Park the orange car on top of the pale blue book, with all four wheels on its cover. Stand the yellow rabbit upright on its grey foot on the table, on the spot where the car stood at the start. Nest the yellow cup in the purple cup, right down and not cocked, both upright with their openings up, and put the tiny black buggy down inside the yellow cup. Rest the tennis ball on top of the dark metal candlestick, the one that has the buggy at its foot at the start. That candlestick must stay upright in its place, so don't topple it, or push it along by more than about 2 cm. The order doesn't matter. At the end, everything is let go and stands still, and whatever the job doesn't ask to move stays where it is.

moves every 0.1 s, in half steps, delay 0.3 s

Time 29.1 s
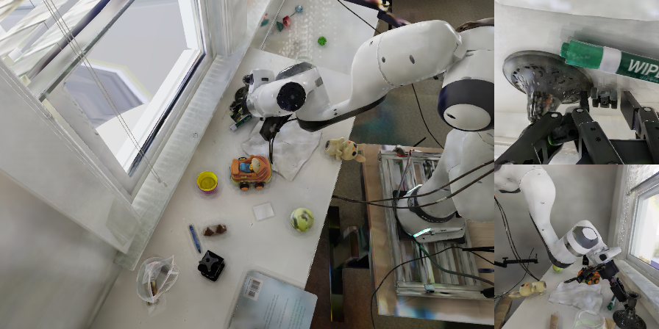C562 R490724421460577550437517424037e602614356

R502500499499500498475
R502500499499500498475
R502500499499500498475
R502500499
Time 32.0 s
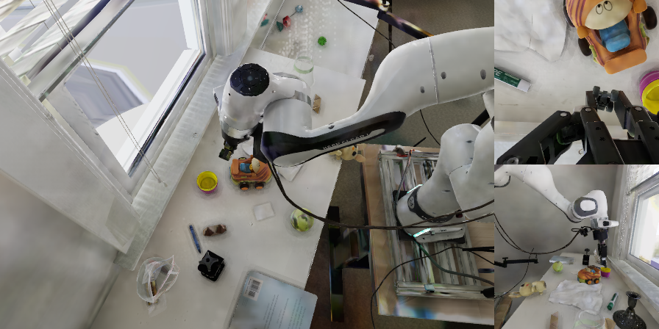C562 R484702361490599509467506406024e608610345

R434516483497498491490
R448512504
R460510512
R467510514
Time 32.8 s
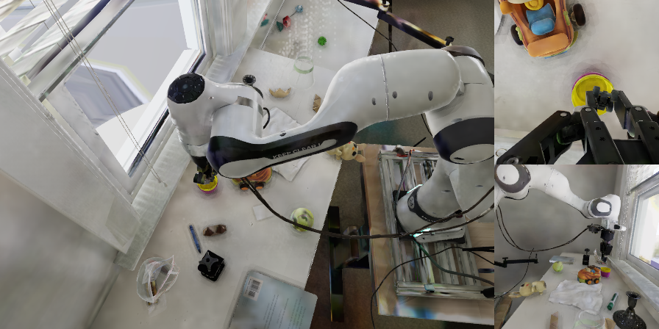C562 R474703348503600499478500403024e591619343

R488506508
R495500504
hold
R503496497
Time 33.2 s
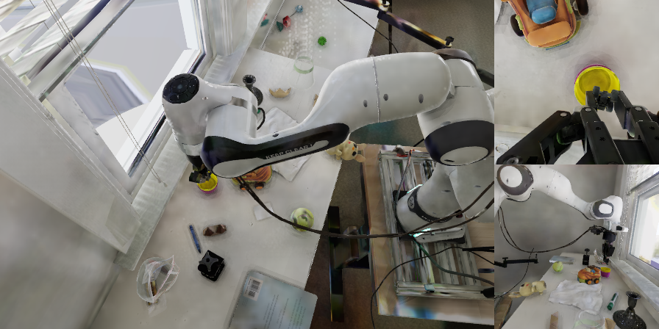C562 R471704350503600499476500403024e589621344

R506496498
R506498498
R506498498
R506498498
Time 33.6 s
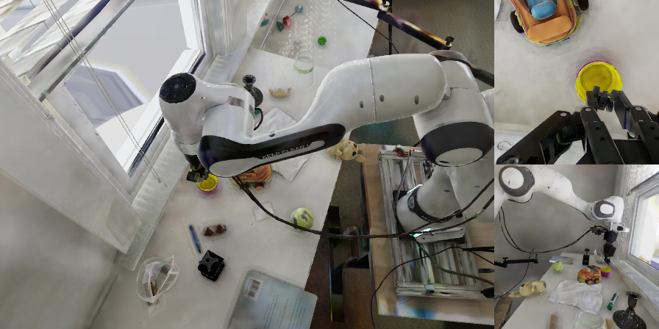C562 R470704350503600500475500403024e588622344

R506498498
R506498498
R506498498
R506498500
R504498501
R504500501
R504500501
R504502501
R504502499
hold
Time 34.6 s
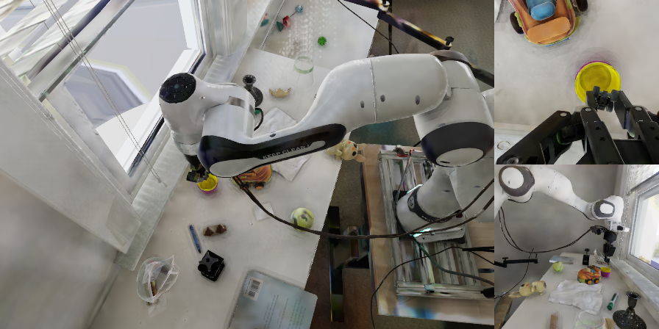C562 R471704350503600500475500403024e588622344

hold
hold
hold
hold
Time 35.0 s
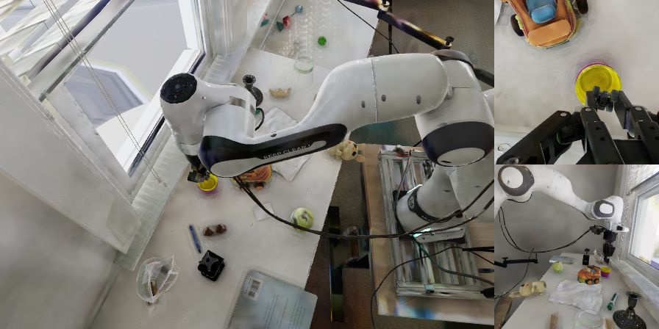C562 R471704350503600500475501403024e588621344

hold
R498514501
R498526501
R498536501
R496540501
R494540500
R492540501
R489538500
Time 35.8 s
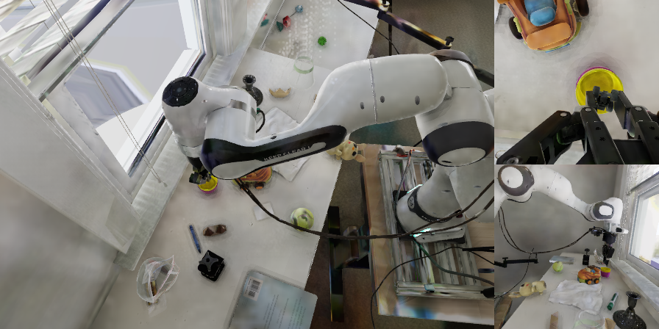C562 R472707350504600500475501403024e588621343

R489536500
R487528500
R487520498
R485512499
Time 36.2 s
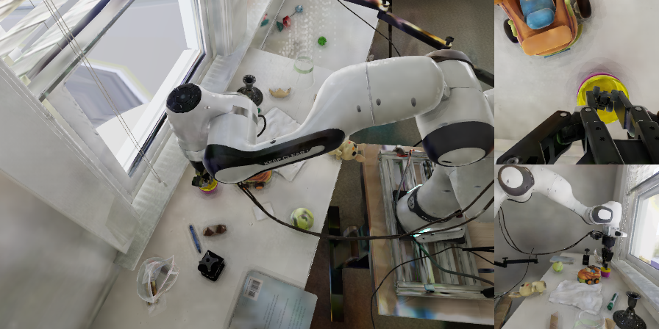C562 R473712350504600500475501403024e588621343

R485510499
R485510499
R485510499
R485508499501498502514
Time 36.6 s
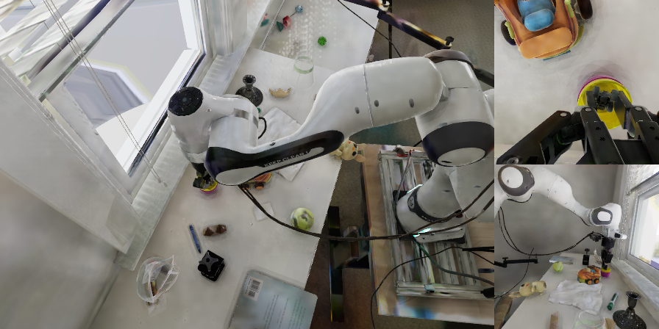C562 R473713350504600500475501403024e588621343

R487508500501498502508
R491504499501498502508
R494500500
R496496501
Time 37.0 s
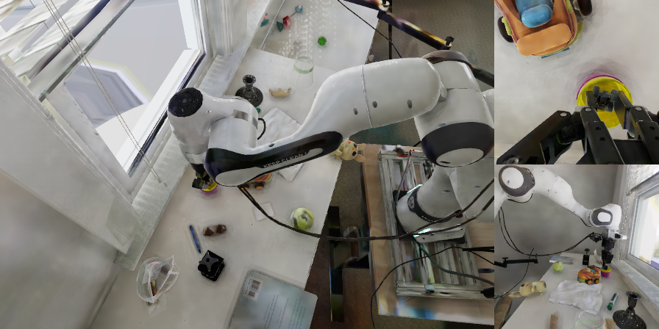C562 R472715350503600500475500403031e588622343

R496496501
R498496501
hold
hold
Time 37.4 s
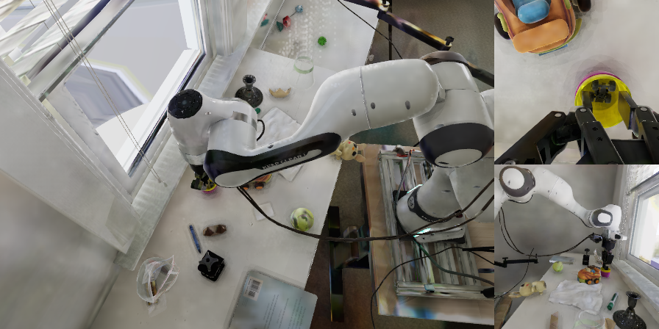C562 R472715349502600500475500403032e587622343

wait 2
R501482502
R501462502
R513440506501496497500
R527424510501492497500
R571434527500478500540
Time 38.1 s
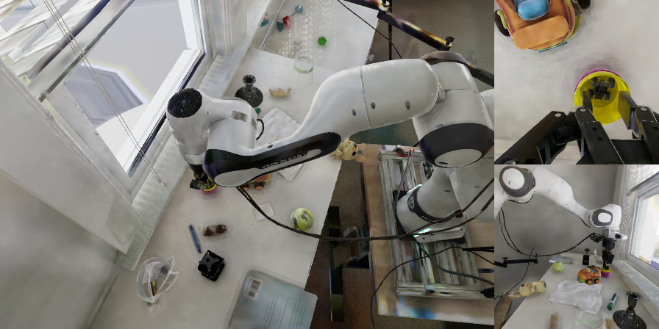C562 R471714349502600500475500403032e587622343

R614448544501464502540
R644472557501458502540
R661492559503456501540
R640510546503466503534
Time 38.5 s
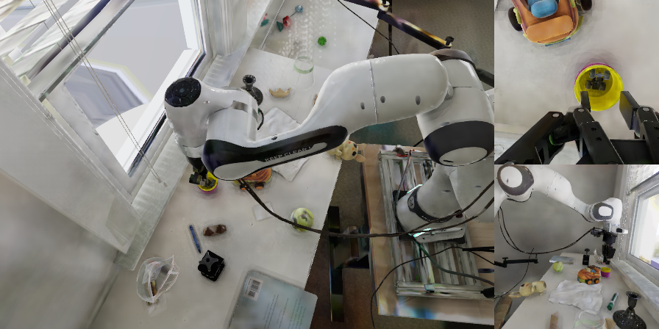C562 R473705351501600499484500401044e592619344

R613524532503474503525
R579522518503484503516
R553516511503492503507
R535506509504496505500
